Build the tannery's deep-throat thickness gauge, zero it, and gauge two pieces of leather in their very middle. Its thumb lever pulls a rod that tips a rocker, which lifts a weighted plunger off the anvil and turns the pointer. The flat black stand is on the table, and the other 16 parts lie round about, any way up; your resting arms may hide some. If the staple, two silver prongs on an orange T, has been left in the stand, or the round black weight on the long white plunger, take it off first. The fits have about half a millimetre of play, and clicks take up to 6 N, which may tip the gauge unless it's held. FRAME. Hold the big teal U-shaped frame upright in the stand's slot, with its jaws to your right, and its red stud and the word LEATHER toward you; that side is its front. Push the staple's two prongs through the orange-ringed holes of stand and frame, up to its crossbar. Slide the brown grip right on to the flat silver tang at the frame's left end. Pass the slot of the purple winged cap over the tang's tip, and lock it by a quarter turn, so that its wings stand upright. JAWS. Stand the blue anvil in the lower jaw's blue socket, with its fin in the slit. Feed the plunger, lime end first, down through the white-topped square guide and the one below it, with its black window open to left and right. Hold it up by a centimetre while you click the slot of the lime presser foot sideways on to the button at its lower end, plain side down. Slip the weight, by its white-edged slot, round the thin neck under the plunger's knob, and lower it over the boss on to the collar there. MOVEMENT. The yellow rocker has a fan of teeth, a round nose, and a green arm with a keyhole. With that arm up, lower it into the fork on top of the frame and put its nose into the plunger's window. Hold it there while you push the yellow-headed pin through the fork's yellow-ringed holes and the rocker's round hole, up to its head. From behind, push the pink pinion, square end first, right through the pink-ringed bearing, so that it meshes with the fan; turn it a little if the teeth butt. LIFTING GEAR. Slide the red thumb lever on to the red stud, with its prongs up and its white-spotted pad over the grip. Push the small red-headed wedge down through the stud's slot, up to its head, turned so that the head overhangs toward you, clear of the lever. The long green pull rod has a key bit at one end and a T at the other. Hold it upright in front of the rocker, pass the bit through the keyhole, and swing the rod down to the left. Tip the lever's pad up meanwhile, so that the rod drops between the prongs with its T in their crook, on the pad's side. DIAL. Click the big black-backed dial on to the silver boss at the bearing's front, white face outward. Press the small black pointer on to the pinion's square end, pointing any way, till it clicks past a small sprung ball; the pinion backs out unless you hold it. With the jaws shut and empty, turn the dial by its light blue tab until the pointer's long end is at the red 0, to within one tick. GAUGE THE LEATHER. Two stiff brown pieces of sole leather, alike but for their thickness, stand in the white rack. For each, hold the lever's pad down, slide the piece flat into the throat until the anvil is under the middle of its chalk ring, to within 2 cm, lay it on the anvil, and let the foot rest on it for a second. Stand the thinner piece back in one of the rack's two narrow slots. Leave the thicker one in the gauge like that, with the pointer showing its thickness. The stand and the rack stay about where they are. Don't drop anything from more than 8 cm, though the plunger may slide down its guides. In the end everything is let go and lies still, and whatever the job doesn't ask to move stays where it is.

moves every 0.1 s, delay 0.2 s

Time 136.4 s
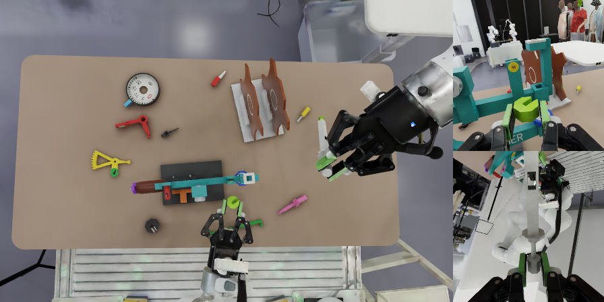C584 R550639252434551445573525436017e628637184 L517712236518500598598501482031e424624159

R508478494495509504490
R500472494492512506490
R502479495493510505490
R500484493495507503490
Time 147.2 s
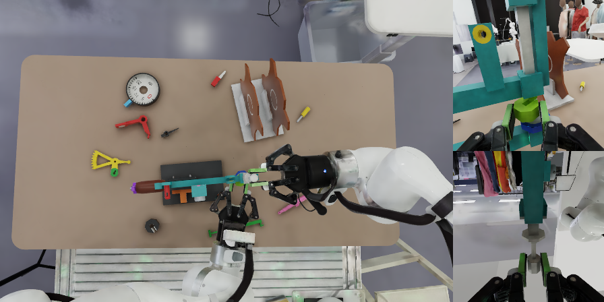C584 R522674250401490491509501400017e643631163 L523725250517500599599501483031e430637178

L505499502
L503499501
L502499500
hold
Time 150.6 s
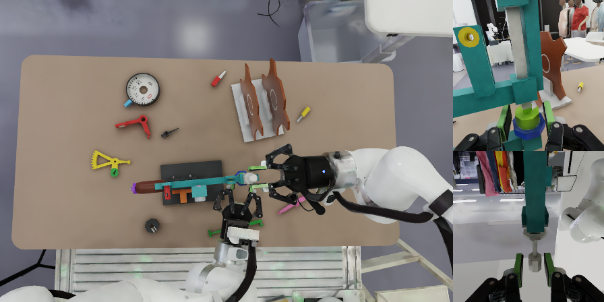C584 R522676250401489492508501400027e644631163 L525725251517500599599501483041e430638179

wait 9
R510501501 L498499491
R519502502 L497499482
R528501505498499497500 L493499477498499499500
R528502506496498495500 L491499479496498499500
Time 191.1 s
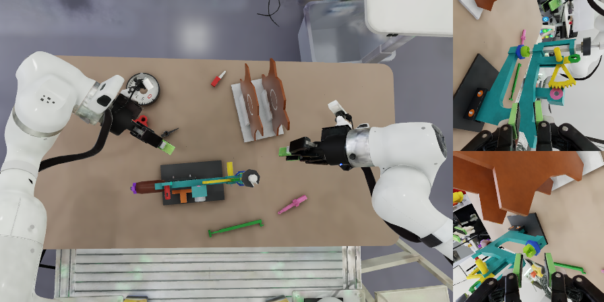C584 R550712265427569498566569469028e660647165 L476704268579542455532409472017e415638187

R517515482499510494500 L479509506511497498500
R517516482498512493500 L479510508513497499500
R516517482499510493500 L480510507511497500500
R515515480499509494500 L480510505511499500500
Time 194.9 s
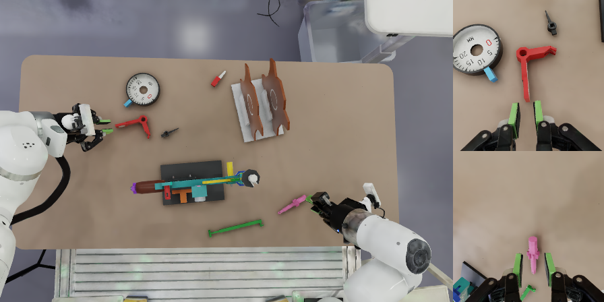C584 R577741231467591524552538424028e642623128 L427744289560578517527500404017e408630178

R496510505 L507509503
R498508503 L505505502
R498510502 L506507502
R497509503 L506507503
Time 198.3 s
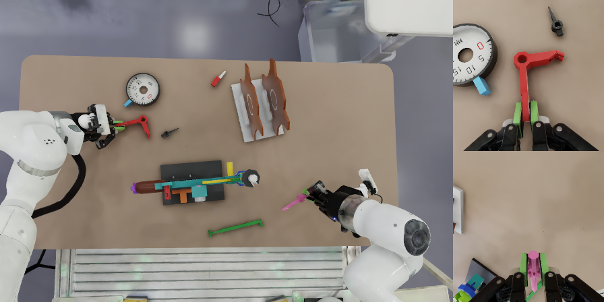C584 R572731241467593518557535426014e645625135 L433752291560578517526500404007e411634183

R493452525494493501490
R491451525494493501490
R489451527494492501490
R488453527495492501490e487500534
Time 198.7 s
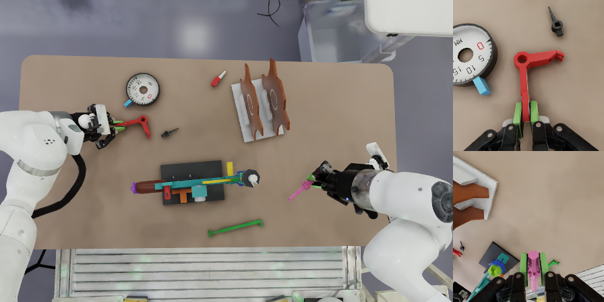C584 R569710251464593508564531430014e648627143 L433752291560578517526500404007e411634183

R483455529495491501490e482500540
R480456530495490501490
R474460531495490502490
R469463532495490502490
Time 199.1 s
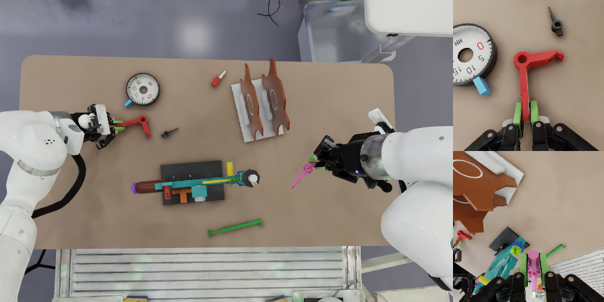C584 R563691263462593497572527436014e641628158 L433752291560578517526500404007e411634183

R469476527496491501490
R472484523498492501490
R474487520499492502490
R472491517499492502490
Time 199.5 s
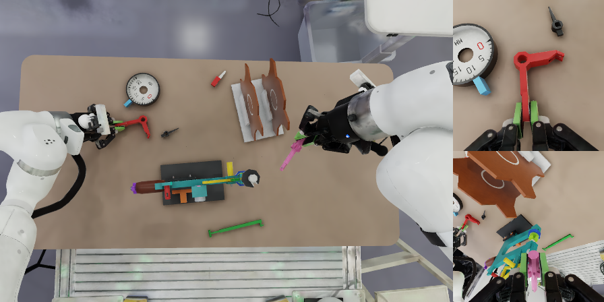C584 R550681274462592488579525445014e628631175 L433752291560578517527500404007e411634183

R468494514499492501490
R466496512499492501490
R467499509500491501490
R468503506500491502490
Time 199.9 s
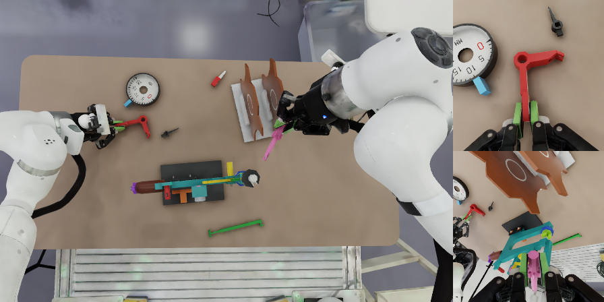C584 R537680280462591482585526454014e619639188 L433752291560578517527500404007e411634183

R466506503501491502490
R480501502501494502490
R481503500501494501490
R477507497501492502490
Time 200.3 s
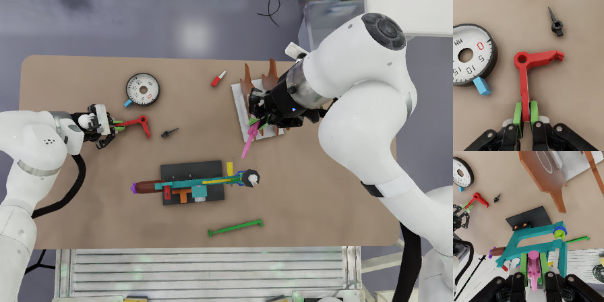C584 R524683281463590478589527464014e609646196 L433752291560578517527500404007e411634183

R465512496501490502490
R476508498501493502490
R482505498502493502490
R480507495502490503490
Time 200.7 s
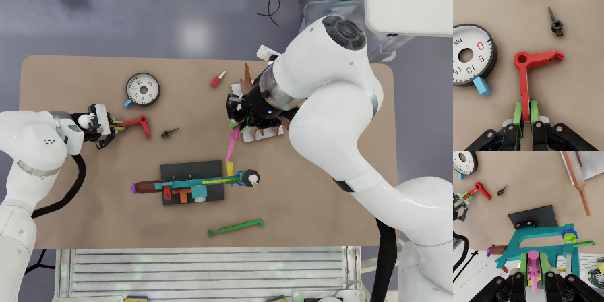C584 R515688280465590475592529473014e603650199 L433752291560578517527500404007e411634183

R467514491502488502490
R476510496502493502490
R481506498503493502490
R482505496503490503490
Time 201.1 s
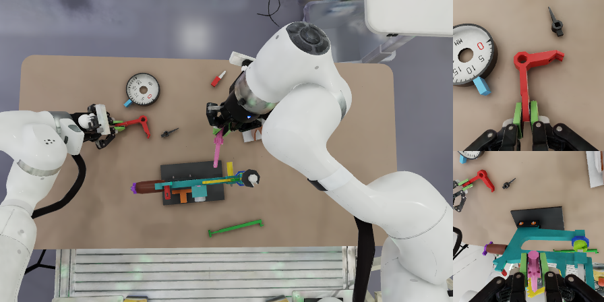C584 R505694277466590472594531487014e597654201 L433752291560578517527500404007e411634183

R473511492502489502490
R480508497502493502490
R490502497502495502490
R493499494502495502490
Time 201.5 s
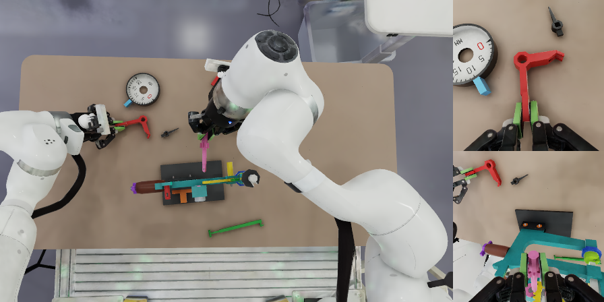C584 R495699275468590471594533501014e591657202 L433752291560578517527500404007e411634183

R489502491501495502490
R490502493501496502490
R494499496501497502490
R497497495
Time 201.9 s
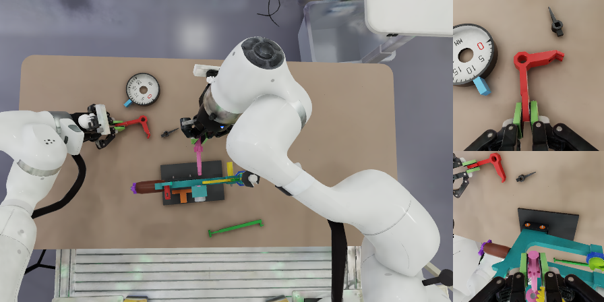C584 R492701273469590471594535507014e590658202 L433752291560578517527500404007e411634183

R499496493
R501496492
R500496491
R499496493
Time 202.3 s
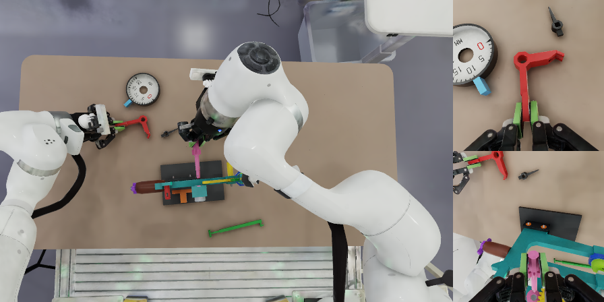C584 R492702271469591471593535508014e591657202 L433752291560578517527500404007e411634183

R499496496
R499495498
R499495498
R499495498
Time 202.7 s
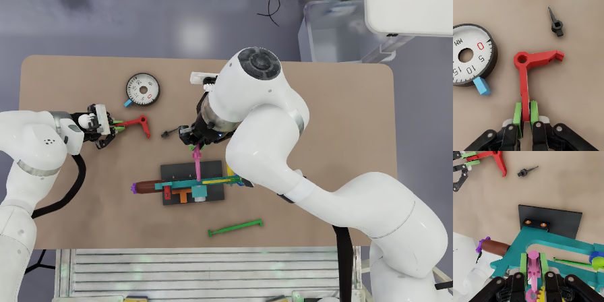C584 R492702269469591471593535508014e594656202 L433752291560578517527500404007e411634183

R499496498
R500497499
hold
hold
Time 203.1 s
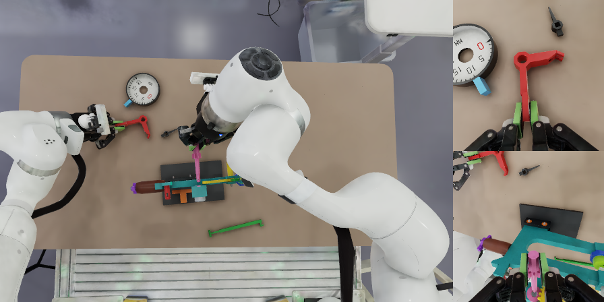C584 R492701269468590471593536508014e594655202 L433752291560578517527500404007e411634183

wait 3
R500499497
R500499494
R501499493
R501500494
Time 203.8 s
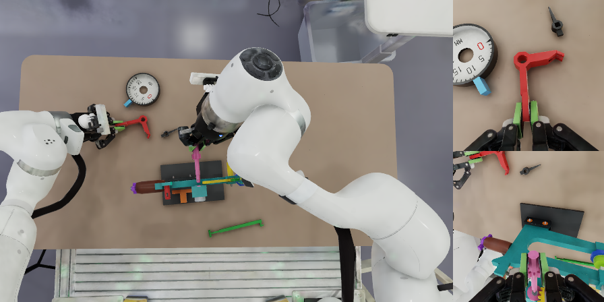C584 R492700268468590471593536509014e595655202 L433752291560578517527500404007e411634183

R501500494
R500501492
R500500494
R500500497
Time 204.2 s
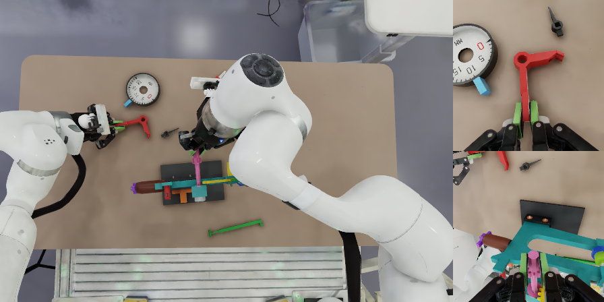C584 R492700265468590471593536509014e597653201 L433752291560578517527500404007e411634183

hold
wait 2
R500500495
R501500489
R501500484
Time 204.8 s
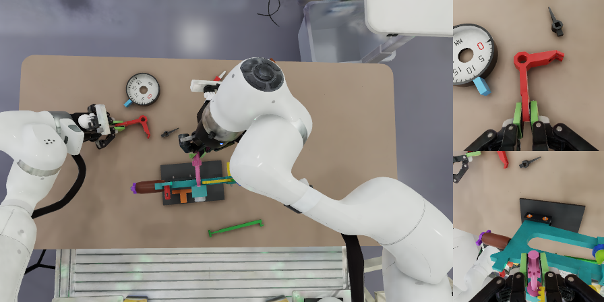C584 R492700264468590471593536509014e599652200 L433752291560578517527500404007e411634183

R502499484
R501500485
R502500487
R501500490
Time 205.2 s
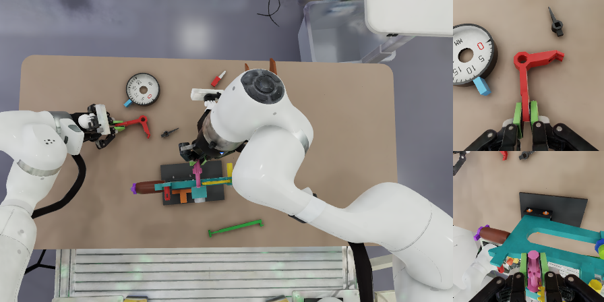C584 R492700258468590471593536509014e603649199 L433752291560578517527500404007e411634183

R501500492
R501500492
R501500492
R501499492
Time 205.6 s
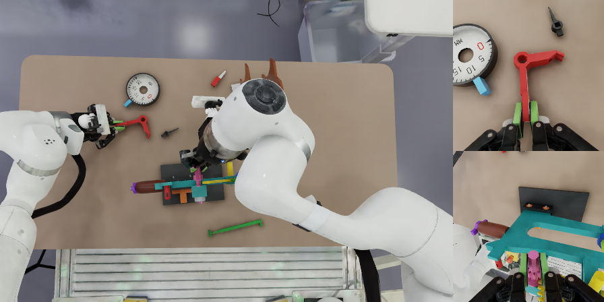C584 R493700255468590471593536509014e606647198 L433752291560578517527500404007e411634183

R500499493
R500500495
R500500498
hold
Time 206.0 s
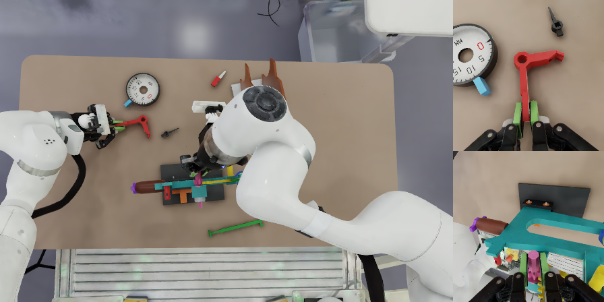C584 R493700253468590471593536509014e607646197 L433752291560578517527500404007e411634183

hold
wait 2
R500499499500500500514
R500499499500500500511
R500499499500500500511
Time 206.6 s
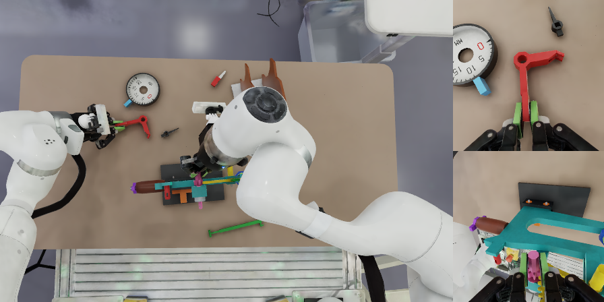C584 R493700253468590471593536509014e608646197 L433752291560578517527500404007e411634183

hold
hold
hold
hold
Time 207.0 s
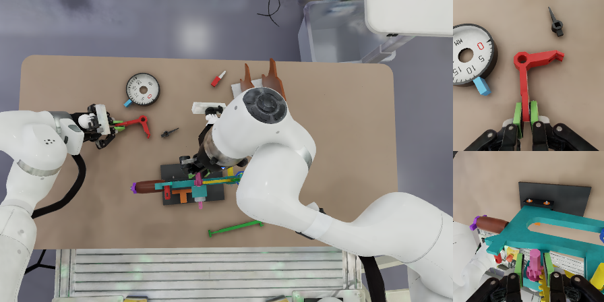C584 R493700252468590471593536508025e608646196 L433752291560578517527500404007e411634183

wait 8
R503493503 L500491500
R506485505 L500482500
R513476511502500498500 L497471498496499497492
R518472514503500496500 L494468495491498494492
R522476517505500494500 L490469495489499493492
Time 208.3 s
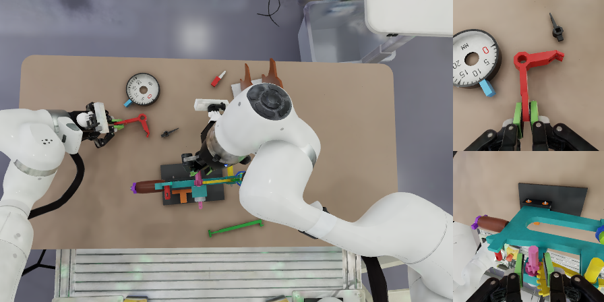C584 R496695255469591472593535509025e607645196 L433746291561578516528498404007e409632181

R524483519506500493500 L490470496488499493492
R523488518505500493500 L492473496489499494492
R524487518505500494500 L492474496490499494492
R525486520506500493500 L493475495490499494492
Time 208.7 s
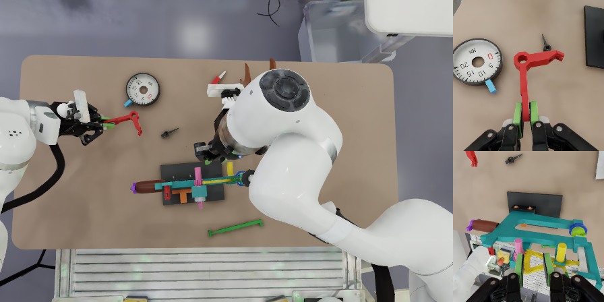C584 R506687262477595480596525511025e605642193 L430733289569572506529480407007e406631180

R525487519506500493500 L493476494490499495492
R524487518506499493500 L494476489489499495492
R526487519506499493500 L496476484489499495492e488496496
R524488518505500494500 L497478483490500495492e489496494
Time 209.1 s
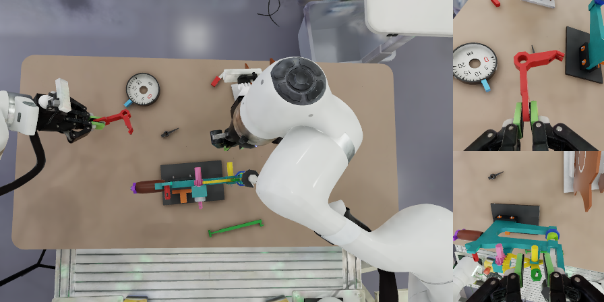C584 R515682269486598487598516513025e603640192 L427724287574567499529466411007e403631181

R520489515504500495500 L499478477489500496492
R518491515505500495500 L502479472487500495492
R516492512504500495500 L503483475489500496492
R512493508503500497500 L501484473489500496492
